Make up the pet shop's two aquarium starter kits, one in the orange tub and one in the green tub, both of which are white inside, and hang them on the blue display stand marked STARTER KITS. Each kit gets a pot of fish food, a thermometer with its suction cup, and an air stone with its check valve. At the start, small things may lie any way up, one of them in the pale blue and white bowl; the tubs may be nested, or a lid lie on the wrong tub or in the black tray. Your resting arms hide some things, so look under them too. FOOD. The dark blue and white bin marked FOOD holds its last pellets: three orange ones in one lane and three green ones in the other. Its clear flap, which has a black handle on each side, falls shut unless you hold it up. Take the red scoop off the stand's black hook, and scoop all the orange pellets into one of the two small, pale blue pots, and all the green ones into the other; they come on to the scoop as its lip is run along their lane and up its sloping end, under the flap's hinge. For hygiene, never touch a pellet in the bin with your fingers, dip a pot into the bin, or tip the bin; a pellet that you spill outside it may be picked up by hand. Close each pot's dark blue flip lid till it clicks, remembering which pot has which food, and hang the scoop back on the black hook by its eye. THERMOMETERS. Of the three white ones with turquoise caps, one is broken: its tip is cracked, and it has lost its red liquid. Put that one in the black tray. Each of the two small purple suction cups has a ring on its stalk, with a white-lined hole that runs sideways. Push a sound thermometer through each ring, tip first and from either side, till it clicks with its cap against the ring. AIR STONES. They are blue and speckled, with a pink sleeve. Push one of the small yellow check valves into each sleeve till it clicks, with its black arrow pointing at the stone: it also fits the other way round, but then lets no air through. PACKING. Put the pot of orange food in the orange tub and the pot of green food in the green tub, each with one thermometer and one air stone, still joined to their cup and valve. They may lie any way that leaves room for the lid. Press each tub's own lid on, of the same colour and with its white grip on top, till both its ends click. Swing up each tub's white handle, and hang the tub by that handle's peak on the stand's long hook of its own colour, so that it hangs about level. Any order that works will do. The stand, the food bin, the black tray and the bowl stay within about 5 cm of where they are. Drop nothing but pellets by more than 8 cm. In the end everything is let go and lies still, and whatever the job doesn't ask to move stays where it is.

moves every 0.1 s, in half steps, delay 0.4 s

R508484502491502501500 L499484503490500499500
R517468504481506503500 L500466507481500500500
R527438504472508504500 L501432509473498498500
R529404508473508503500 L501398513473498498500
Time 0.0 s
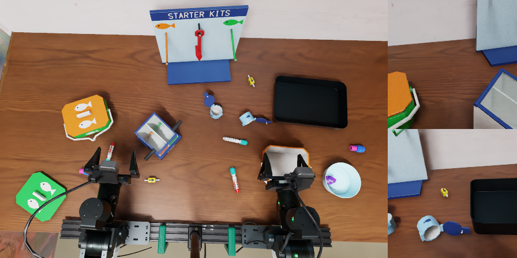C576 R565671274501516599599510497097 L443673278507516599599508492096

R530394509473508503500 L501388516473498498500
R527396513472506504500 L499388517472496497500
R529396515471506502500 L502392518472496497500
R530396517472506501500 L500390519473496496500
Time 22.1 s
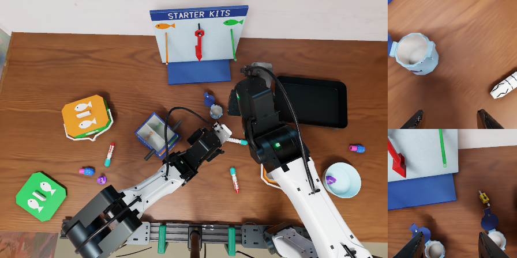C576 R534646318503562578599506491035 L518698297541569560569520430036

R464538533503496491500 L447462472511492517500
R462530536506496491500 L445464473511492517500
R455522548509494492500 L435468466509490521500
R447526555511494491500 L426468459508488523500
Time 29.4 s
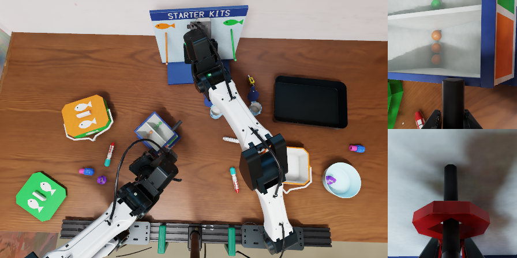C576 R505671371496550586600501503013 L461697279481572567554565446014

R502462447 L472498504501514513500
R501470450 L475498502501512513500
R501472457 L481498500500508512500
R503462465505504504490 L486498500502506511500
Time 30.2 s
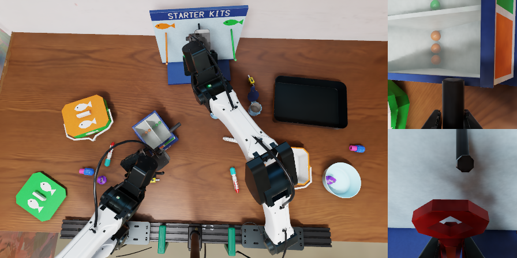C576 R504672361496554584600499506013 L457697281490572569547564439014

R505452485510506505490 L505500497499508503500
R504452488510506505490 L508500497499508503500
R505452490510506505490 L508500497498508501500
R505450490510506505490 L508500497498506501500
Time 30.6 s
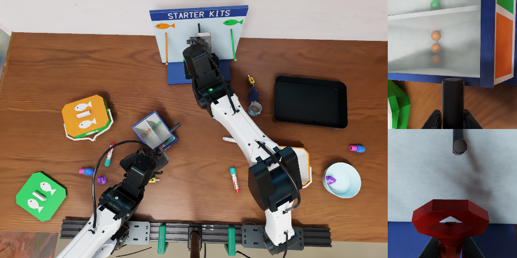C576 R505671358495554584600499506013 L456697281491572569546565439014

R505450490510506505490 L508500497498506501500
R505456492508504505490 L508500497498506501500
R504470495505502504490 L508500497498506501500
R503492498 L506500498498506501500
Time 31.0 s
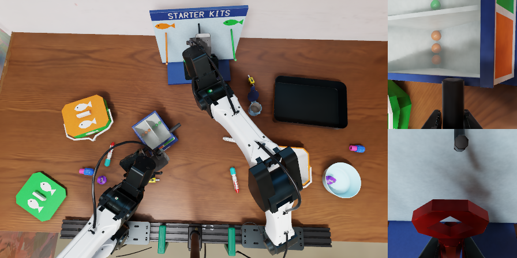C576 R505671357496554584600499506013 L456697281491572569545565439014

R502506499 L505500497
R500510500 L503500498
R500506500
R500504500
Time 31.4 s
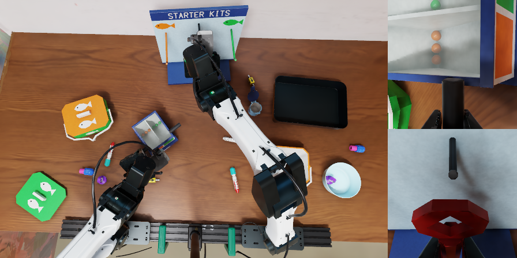C576 R505664356496550586600501504013 L456697281491572569545565439014

R501506502
R500504500
R500504500
R498504501
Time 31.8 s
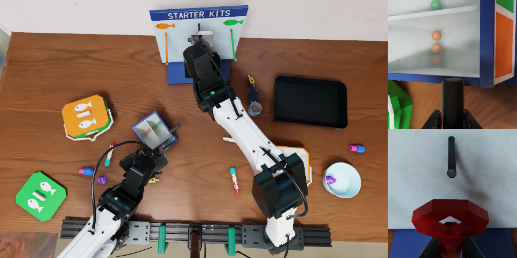C576 R505664356496550586600502504013 L456697281491572569544565438014

R498504501
hold
hold
R500504500
R501504502
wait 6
L503490498491500494500
L502478496485498488500
R497504499 L506464498475496480500
L506456501472494475500
L508452505469496470490
L508450509470496467504
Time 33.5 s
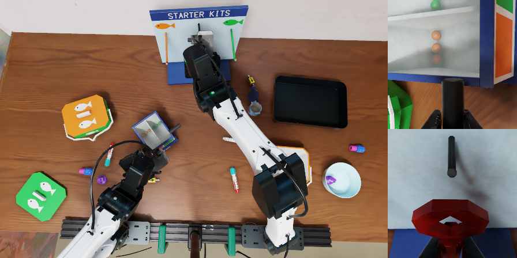C576 R505664356496550586600502504013 L456696280492573567544563436014

L509450513471496469500
L506450517473496470500
L503448524472496468500
L501446528472494468500
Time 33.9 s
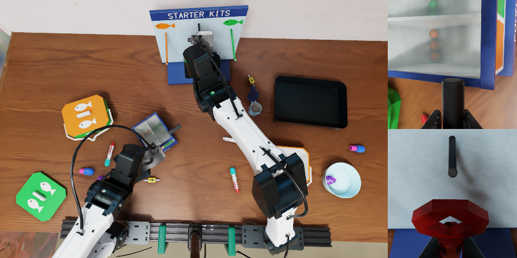C576 R505664356496550586600502504013 L456690279500585552550545426014

L497444533472494468500
L495444537474494467500
L493448538479492471500
L493452540484492475500
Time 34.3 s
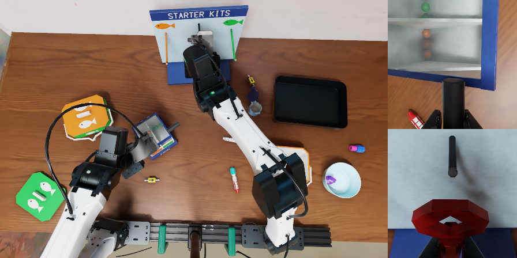C576 R505664356496550586600502504013 L455685279510593536554525419014

R499504477506492498490 L495460537494492483500
R500506452512482497490 L497468533503492491500
R503504422516470495490 L499474529510490494500
R495470411525462494490 L498474527509490496500
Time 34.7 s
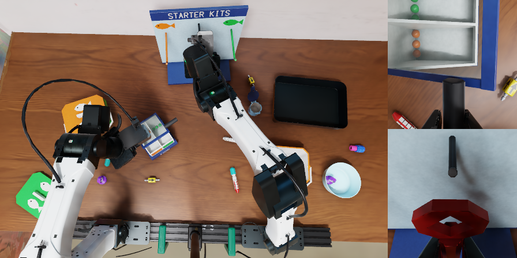C576 R505664356496550586600502504013 L453679282526596513555496417014

R491450430523466495490 L499474524508490495500
R484458427523464495490 L500474526509490496500
R480472420525460494490 L499476524509490496500
R481482434517466494490 L501480521507492496500
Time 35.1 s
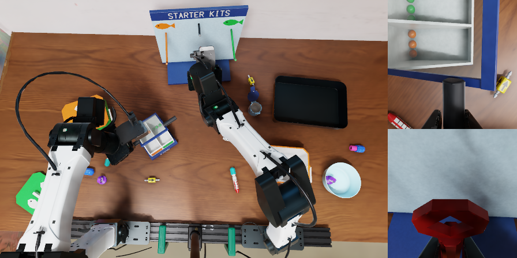C576 R506673351491548587600501509013 L453678282530595508555489417014

R477482431519464493490 L504486517505492497500
R476476425527458494490 L506490513505494497500
R475480409529452493490 L505494508502494496500
R471482407530450491490 L504496507502494496500
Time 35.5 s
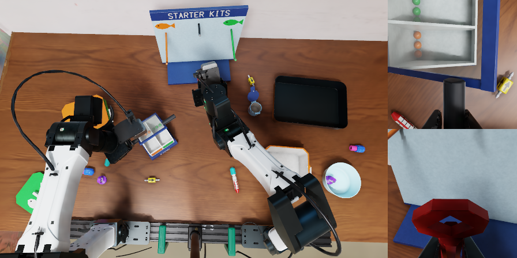C576 R506670338476536590596498527013 L452677284530595509556491418014

R469486411530450491490 L504498507502494496500
R469486411531448492490 L506498506501494497500
R467488412531448492490 L506498506501494497500
R467490412531448492490 L506498506502494496500
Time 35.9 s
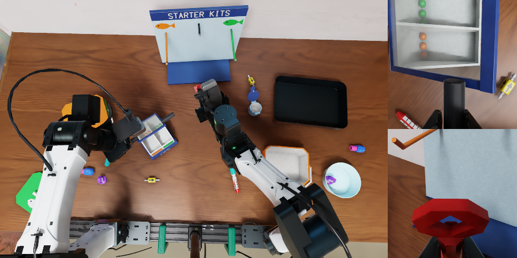C576 R505671328462528588591493542013 L452676285530595511556492418014

R467490415532448491490 L504498507502494496500
R468490416532448491490 L506498506501494497500
R469494422531450492490 L506498506501494497500
R471500428528454492490 L506498506502494496500
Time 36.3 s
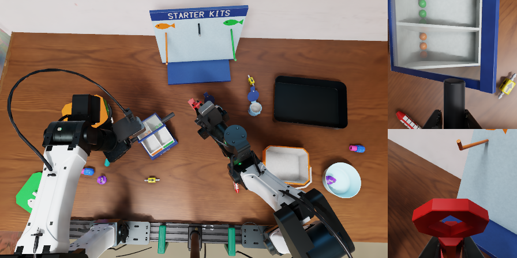C576 R501672314442517579578484561013 L451676285530595511556492418014

R469510430528454492490 L504498507502494496500
R469520430527452490490 L506498506501494497500
R466522429527452490490 L506498506501494497500
R466520429527452490490 L506498506502494496500
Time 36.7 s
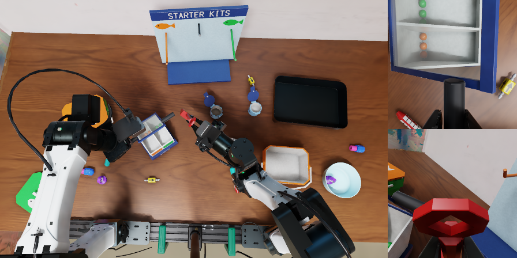C576 R496670301424506564560472574013 L451676285530595511556492418014

R466518432528452492490 L504498507502494496500
R463518431530450491490 L506498506501494497500
R461516435531450492490 L506498506501494497500
R456508438533448493490 L506498506502494496500
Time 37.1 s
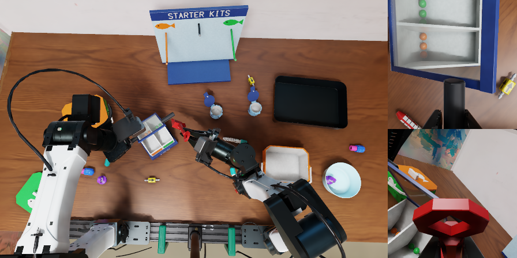C576 R491671290410499543539457581013 L451676285530595511556492418014

R450500444536450496490 L504498507502494496500
R453496452532454498490 L504498507501494497500
R465500463525464498490 L506498506501494497500
R469500477521472499490 L506498506502494496500
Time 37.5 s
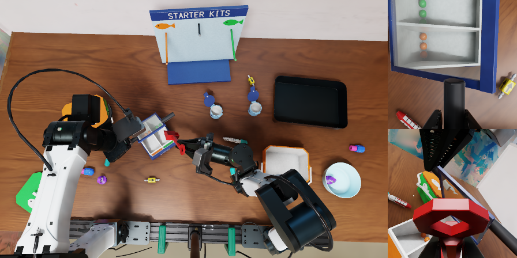C576 R487675282403499524521448583013 L451676285530595511556492418014

R469500489519476500490 L504498507502494496500
R470502493514480500490 L506498506501494497500
R476500499512486500490 L506498506501494497500
R479500504507490500490 L506498506502494496500
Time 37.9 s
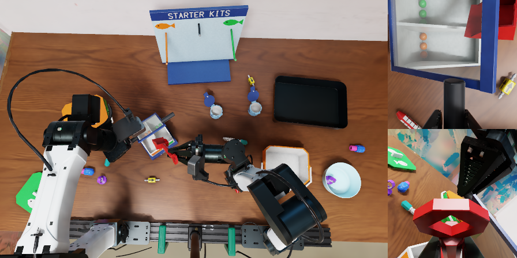C576 R481676275400499501501436577013 L451676285530595511556492418014

R480498510508494502490 L504498507502494496500
R480500510506496501490 L506498506501494497500
R482500509504496500490 L506498506501494497500
R485496507 L506498506502494496500
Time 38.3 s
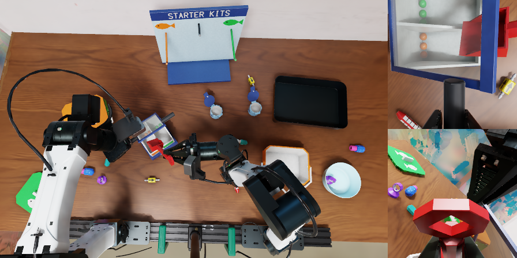C576 R477677274400500492494432573013 L451676285530595511556492418014

R488496503 L504498507501494497500
R491496501 L504498507501494497500
R491496501 L504498507502494496500
R491496501 L506498506502494496500
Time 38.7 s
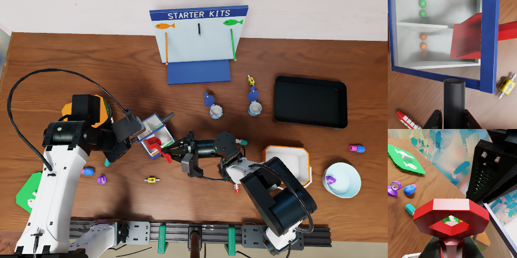C576 R476678276400500491494431573013 L451676285530595511556492418014

R491496501 L506498506501494497500
R493496500 L506498506501494497500
R494498499 L506498506501494497500
L504498507501494497500
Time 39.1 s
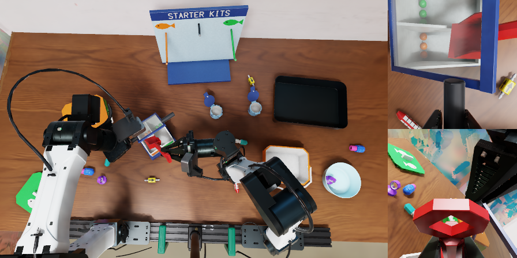C576 R476677276400500491493431572013 L451676285530595511556492418014

L504498507501494497500
L504498507502494496500
L504498507501494497500
R496502498 L505500504501494497500
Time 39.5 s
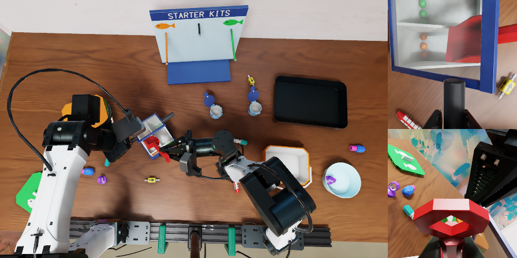C576 R475677276400500490493430571013 L451676285530595511556492418014

R491504494500502500490 L502500503501494497500
R490508495 L502500503501494497500
R491512501499506498490 L504500502501494497500
R495516508499508498490 L504500502
R498516511500508500490 L504500502
R499514513500506500490 L504500502
R499508513500506500490 L504500502
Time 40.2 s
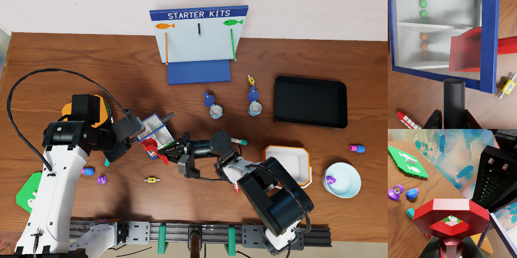C576 R473678274401501488491430571013 L451675285530595511556492418014

R503500515503506501490 L504500502
R507498515503506501490 L504500502
R511498517501506502490 L504500502
R514500517 L504500502
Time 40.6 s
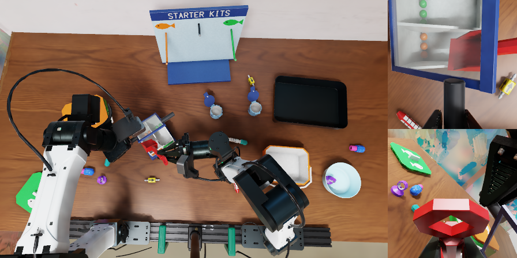C576 R473681274401502489490432572013 L451675285530595511556492418013

R510500515 L504500502
R511496517 L504500502
R509494513 L504500502501496497500
R509494513 L504500502501496497500
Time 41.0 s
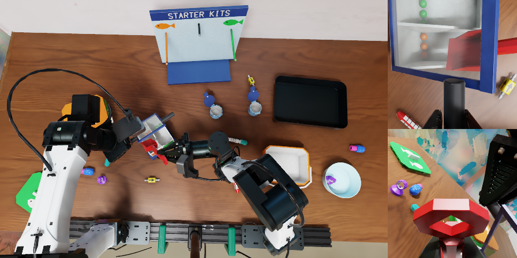C576 R472681275401502489491431572013 L451675285530595511556492418013

R509494513 L504500502501494497500
R509494513 L504500502501494497500
R506496510 L504500502501494497500
R503498505 L504500502501494497500
L504502502501494497500
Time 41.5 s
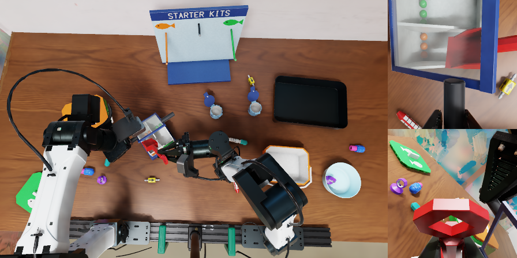C576 R473682275401502489491431572013 L451675285530595511556492418013

L503502501501494497500
L501500502501494497500
R499504503501500497490 L503502501
R498510504501498494490 L504502502
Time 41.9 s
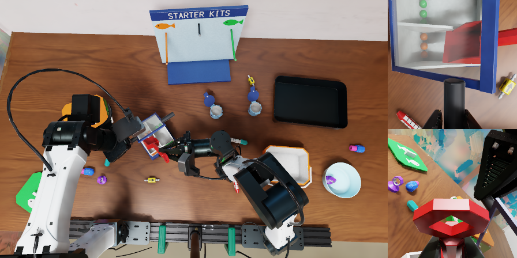C576 R474681276400501490492430571013 L451675285530595511556492418013

R495514503505496490490 L504502502
R492510503511494488490
R494502502516496492490
R491488501525494491490
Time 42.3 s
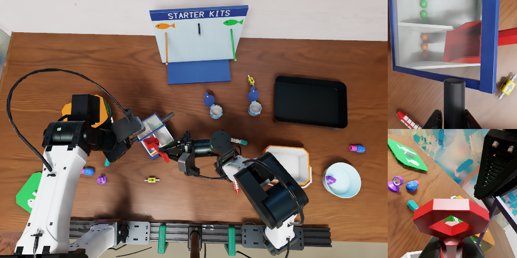C576 R474682277400502491492432573013 L451675285530595511557492418013

R487486499529492486490 L501504497
R489482498531490489490 L500506496
R488484496536490489490 L500506496
R485488498536488486490 L501508494
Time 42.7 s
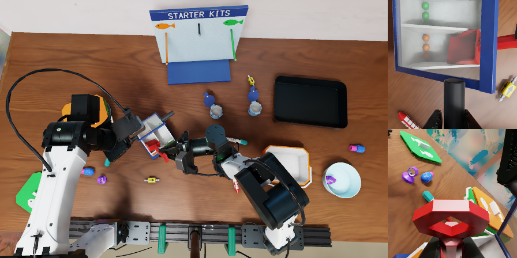C576 R473687277401510488484436575013 L452675285530594513558492419013

R483486499536488486490 L501508494
R483488499535490492490 L498508494
R485494498532490494490 L498508494
R486496497526492493490 L498508494
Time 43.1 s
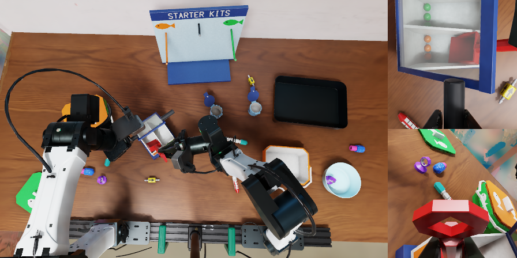C576 R472689277404523483472436572013 L452675286531594514558492419013

R488492496521492496490 L500508496
R488496496516494499490 L500508496
R490500495513494499490 L498508494
R490504495511496498490 L498508494
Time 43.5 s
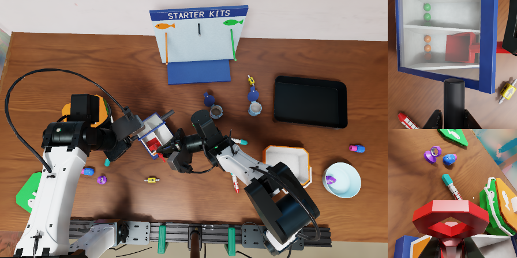C576 R471691277407532482464432564013 L452675286531594514558492419013

R490508495509496499490 L498508494
R490512495507496500490 L500508496
R491512494504496500490 L500508496
R493508493 L500508496
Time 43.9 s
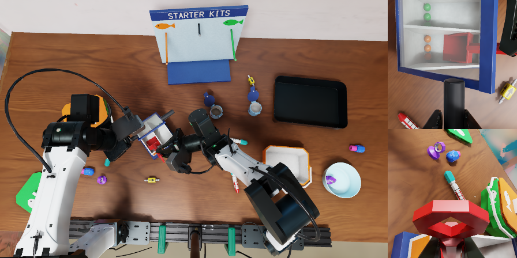C576 R470691277408535482462430560013 L452675286531594514558492419013

R493506493 L500508496
R493506493 L498508494
R493506493 L498508494
R493506493 L500508496
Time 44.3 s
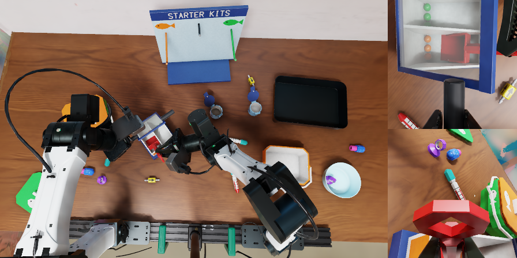C576 R470692278408535482462429559013 L452675286531594514558492419013

R495506492 L501508494
R495504492 L500508496
R497502492 L498508494
R498502494 L498508494
R498502494 L500508496
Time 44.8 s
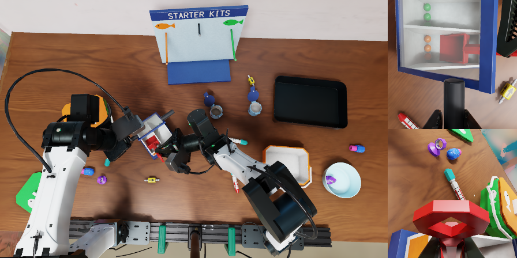C576 R470692278408535482461428558013 L452675286531594514558492419013

R500502496 L500508496
R500502496 L500508496
R500502496 L500508496
R500502496 L498508494
R500502496 L498508494
R500502496 L498508494
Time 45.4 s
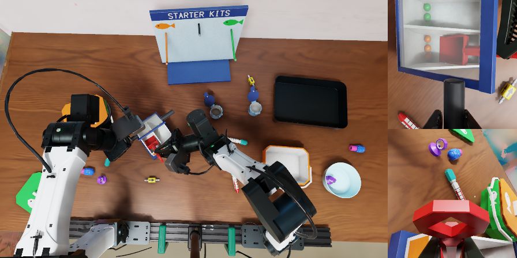C576 R469693278408536482461428557013 L452675286531594514558492419013

R500502496 L500508496
R500502496 L500508496
R500502496 L500508496
R500502496 L498508494
R500502496 L498508494
R500502496 L500508496
R500502496 L501508494
R500502496 L501508494
R497504499 L497508492
R495504503500500500490 L495508492
R490508511501500502490 L495508492
R488510515 L497508492
R486510516503500501490 L499508491
R488508515 L499508491
R490508514503500501490 L497508492
R490508514 L497508492
R491506513509500506490 L497508492
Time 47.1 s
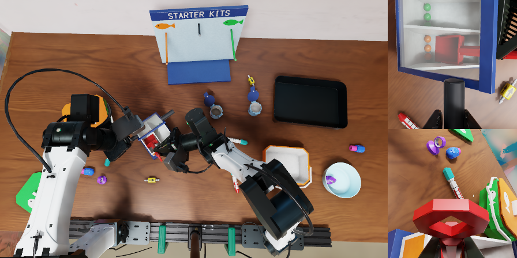C576 R468693279408535482461427556013 L452675286531594514558492419013

R493504512515500509490 L497506492
R497502507524500515490 L497506492
R497498507533502522490 L500506493
R499498506539502525490 L500506493
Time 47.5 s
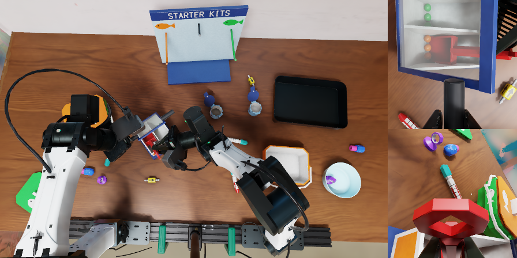C576 R467694281408535482461426555013 L452675286531594514558493419013

R500494507543502527490 L502506492
R502490506545504526490 L503506493
R502488506545504526490 L503506493
R507488500537504521490 L501504494
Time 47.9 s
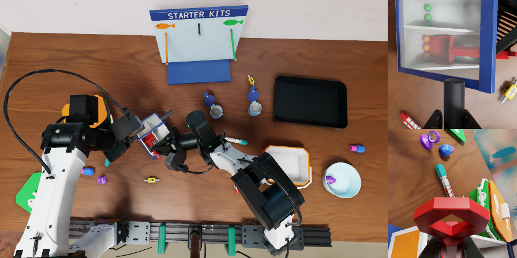C576 R466696281405528485468417546013 L451675286531594515558494419013

R509484496533502519490 L498504494
R512476492526502514490 L500504496
R516474488521502510490 L501504497
R520472483516502506490 L501504497
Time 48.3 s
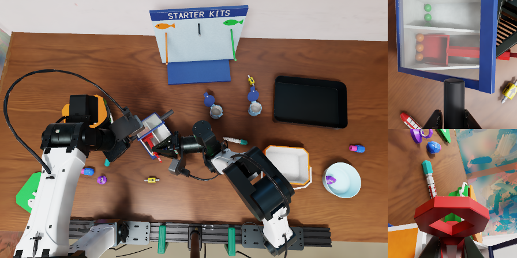C576 R466696280402517489480406529013 L451675286531594515558494419013

R521466482514502507490 L501504497
R524452478517500508490 L501504497
R525438477519500511490 L499504498
R524436475519500511490 L499504498
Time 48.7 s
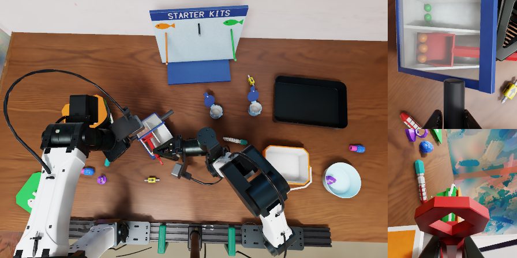C576 R467696278401511492488402518013 L451675286531594515558494419013

R524442478516500511490 L499504498
R521448482515500509490 L501504497
R517452486515500509490 L501504497
R514456496515502509490
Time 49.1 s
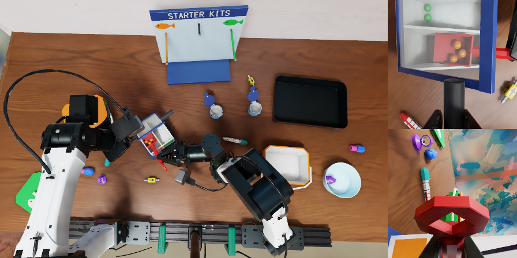C576 R471695273401511492488402517013 L451675286531594515558494419013

R515458497514502507490
R518458503514506507490
R520456501514506507490
R520458501514506507490
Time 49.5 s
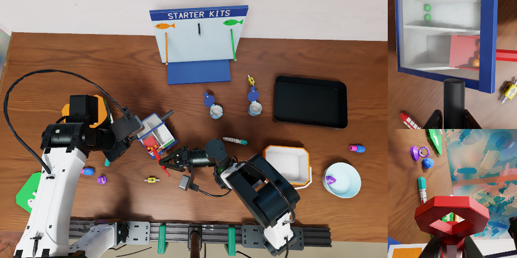C576 R473693269401510490489402516013 L451675286531594515558493419013

R516460506515506509490
R512462511515506509490
R510464512514506507490
R510466512513506506490
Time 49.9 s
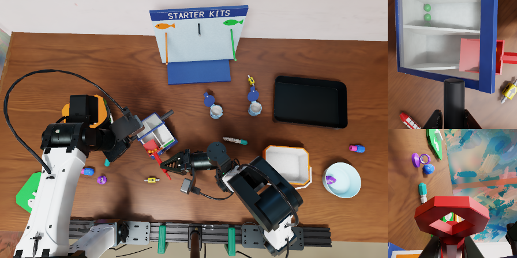C576 R474692266401510490488402516013 L451675286531594515558493419013

R510466515514506507490
R510466515514506507490
R510472515510506505490
R508484512507504503490
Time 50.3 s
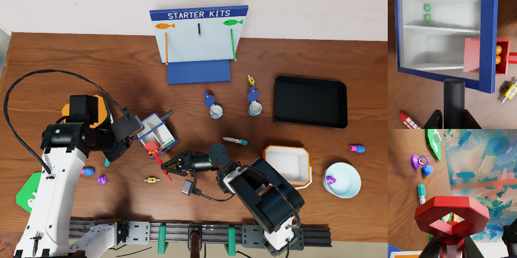C576 R475692265401510490489402515013 L451675286531594515558493419013

R505492511504504502490
R504500509
R503500505
R503502505
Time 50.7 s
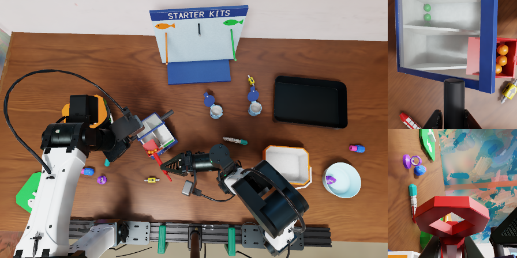C576 R475688265401507490491401511013 L451675286531594515558493419013

R502502503
hold
hold
hold
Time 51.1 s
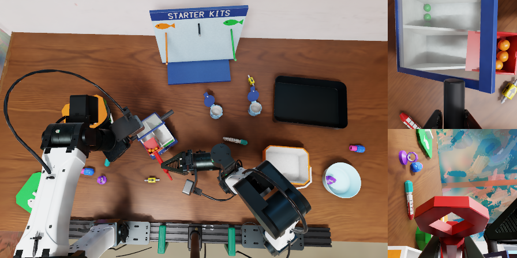C576 R475687266401507491492401509013 L451675286531594515558493419013

R508498509499510498490
R518496517499520498490
R532488532499534498490
R540482543502546499490
R542482551500552500490
R542484554499552498490
